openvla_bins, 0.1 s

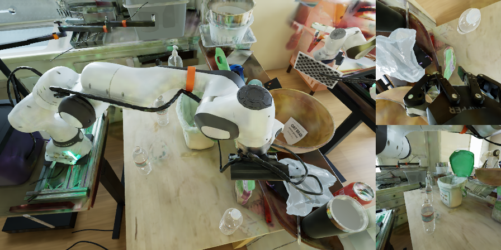R 209 150 684, 22 61 76, -97 5 24, 46. Camera 880, 0 -60 -80

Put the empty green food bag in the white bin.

129 129 129 128 128 128 135
